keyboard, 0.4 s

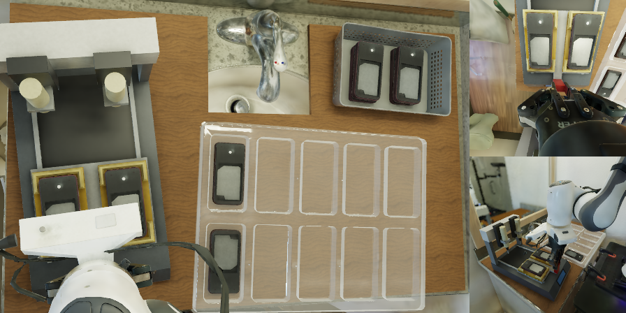R -21 758 -123, -1 100 0, 99 1 13, 27. Camera 868, 23 97 7, 97 -23 0

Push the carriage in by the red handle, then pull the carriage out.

> a8 r1 w54 i5 j1 x27
